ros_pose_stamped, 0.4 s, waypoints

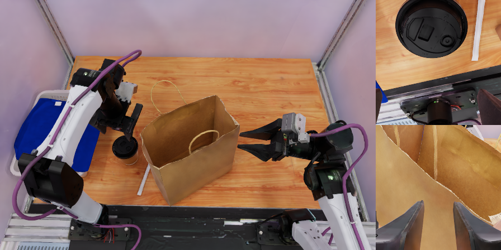R 164 -122 343, 18 98 4, 97 -18 17, 30. L 259 247 201, 13 -6 -99, -28 -96 2, 85. Camera -162 11 959, 51 2 -86, 2 -100 0
right_pose: {position: {x: 0.1638, y: -0.1218, z: 0.3434}, orientation: {x: -0.491, y: -0.489, z: -0.591, w: 0.413}}
right_gripper: {position: 0.0296}
left_pose: {position: {x: 0.2591, y: 0.2472, z: 0.2006}, orientation: {x: 0.987, y: -0.140, z: 0.071, w: 0.019}}
left_gripper: {position: 0.0849}

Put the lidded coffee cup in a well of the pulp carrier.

right_gripper: {position: 0.0305}
left_pose: {position: {x: 0.2709, y: 0.2431, z: 0.1737}, orientation: {x: 0.992, y: -0.112, z: 0.063, w: 0.010}}
left_gripper: {position: 0.0855}
